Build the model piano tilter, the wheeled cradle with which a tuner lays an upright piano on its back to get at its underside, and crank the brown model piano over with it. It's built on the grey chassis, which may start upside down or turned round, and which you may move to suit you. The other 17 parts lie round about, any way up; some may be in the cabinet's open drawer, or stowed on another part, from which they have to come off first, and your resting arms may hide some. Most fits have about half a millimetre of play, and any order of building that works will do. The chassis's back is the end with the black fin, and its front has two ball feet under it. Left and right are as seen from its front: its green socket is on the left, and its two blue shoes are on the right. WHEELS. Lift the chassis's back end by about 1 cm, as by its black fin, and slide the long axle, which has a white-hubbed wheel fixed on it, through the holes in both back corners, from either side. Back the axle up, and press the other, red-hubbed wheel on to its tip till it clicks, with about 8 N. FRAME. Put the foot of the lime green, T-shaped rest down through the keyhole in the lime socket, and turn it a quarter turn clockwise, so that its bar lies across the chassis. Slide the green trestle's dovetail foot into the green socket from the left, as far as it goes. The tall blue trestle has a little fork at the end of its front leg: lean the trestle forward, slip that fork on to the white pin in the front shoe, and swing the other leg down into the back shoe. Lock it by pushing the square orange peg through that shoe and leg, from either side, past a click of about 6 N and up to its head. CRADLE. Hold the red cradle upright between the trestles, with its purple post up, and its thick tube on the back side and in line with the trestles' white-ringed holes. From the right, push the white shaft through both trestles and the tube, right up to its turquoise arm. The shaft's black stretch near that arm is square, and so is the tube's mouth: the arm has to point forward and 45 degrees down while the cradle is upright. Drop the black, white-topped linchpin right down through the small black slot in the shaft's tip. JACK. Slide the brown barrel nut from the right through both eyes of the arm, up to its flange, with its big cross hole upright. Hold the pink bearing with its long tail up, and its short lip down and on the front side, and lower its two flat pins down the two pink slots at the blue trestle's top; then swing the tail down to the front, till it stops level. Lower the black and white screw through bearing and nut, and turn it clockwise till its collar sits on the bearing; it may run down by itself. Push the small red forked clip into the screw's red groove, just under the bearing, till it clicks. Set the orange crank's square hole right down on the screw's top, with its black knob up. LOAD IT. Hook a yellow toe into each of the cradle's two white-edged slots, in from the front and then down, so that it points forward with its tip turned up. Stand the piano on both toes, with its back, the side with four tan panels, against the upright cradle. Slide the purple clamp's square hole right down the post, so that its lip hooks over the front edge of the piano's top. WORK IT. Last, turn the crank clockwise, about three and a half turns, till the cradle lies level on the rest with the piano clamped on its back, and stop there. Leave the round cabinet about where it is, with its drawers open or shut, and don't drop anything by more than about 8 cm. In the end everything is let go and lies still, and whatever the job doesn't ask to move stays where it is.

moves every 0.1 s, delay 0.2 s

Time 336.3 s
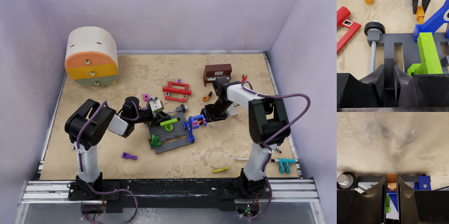C561 R536734371471595492526500403015 L502730374594524526528494404014

R499499502
R499499502
R500499502
R499499502
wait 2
R497499500
R494499499
R492499498
R490499497
R488499496
R489499497
R490499497501500501490
R491499497
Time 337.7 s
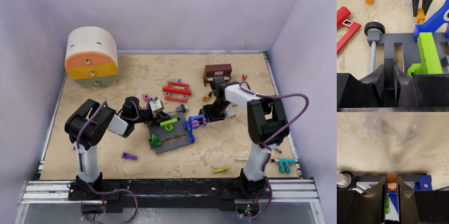C561 R533734370472596492527500404015 L502730374593524526528494404014

R492499497
R494499498
R496500499
hold
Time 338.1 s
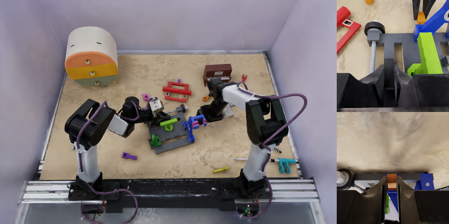C561 R531734369471595491528500404015 L502730374593524526528494404014

hold
hold
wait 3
R501500500500500500514
R503500500500500500509
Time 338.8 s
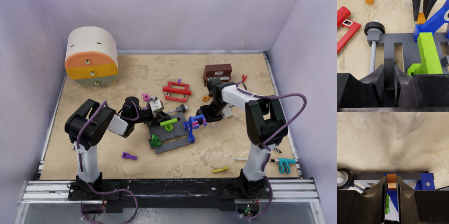C561 R531734369471595491527500404015 L502730374593524526528494404014

R503500500500500500508
R507502497499499497500
R508502495498499497500
R508502495498499497500
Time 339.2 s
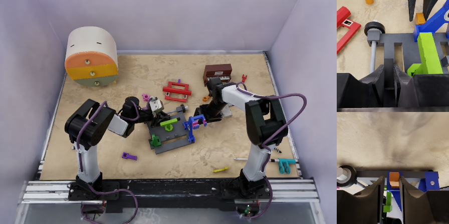C561 R529733370469595493527502404024 L502730374593524526528494404014

R508502495498499497500
R508502495498499497500
R508502496498499497500
R507502497499499497500
R507502497499499497500
R506502497499499497500
R505502497499499497500
R504501497
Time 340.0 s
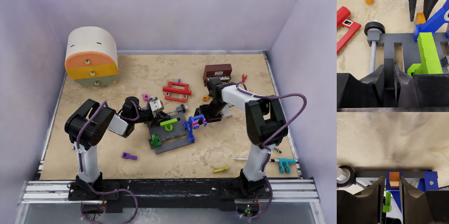C561 R529733370469595493527501404024 L502730374593524526528494404014

R504501498
R503501500
hold
hold
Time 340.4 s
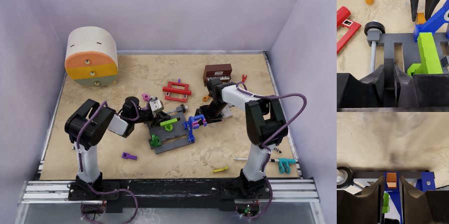C561 R530734369470595491528500404024 L502730374593524526528494404014

hold
hold
hold
hold
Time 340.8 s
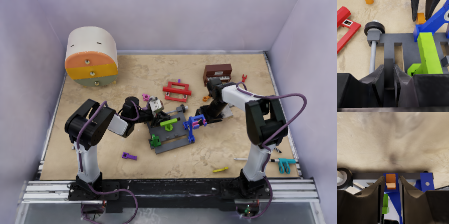C561 R530734369471595491528500404024 L502730374593524526528494404014

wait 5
R503493502
R507488503
R513477504500500501500
R518469503500499503500
R520478503499494514500
R520491502499490526500
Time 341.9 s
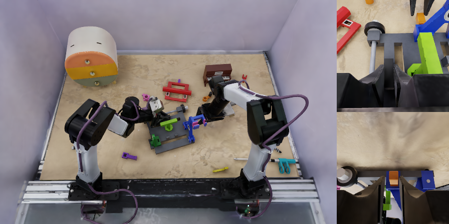C561 R533731371471595492527500404024 L502730374593524526528494404014

R508510497498489526477
R493524491498489522477
R479527487498490515486
R475522487499493510500
